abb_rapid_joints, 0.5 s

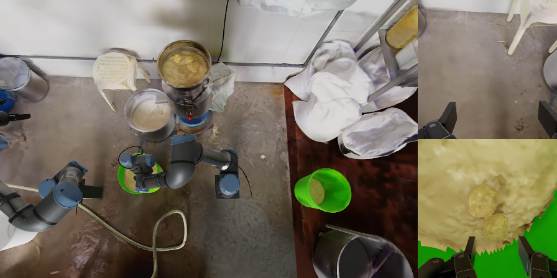R joints -2 -125 -103 -53 104 50, 86 26 231, -25 -18 -95, 59 -81 0, 49. L joints -44 -54 -111 -84 71 40, 374 595 696, 47 2 -88, 3 -100 0, 87. Camera -100 -391 1772, 28 -1 -96, -3 -100 1
T_ROB_R: MoveAbsJ [-1.9,-125.1,-102.8,-53.1,104.0,50.1], vmax, fine, tool0;
T_ROB_R: g_MoveTo 49.0;
T_ROB_L: MoveAbsJ [-44.3,-53.7,-110.6,-84.1,71.1,39.7], vmax, fine, tool0;
T_ROB_L: g_MoveTo 87.5;

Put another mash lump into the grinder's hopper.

T_ROB_R: MoveAbsJ [-1.4,-126.9,-104.5,-49.6,104.1,50.7], vmax, fine, tool0;
T_ROB_R: g_MoveTo 48.5;
T_ROB_L: g_MoveTo 87.6;
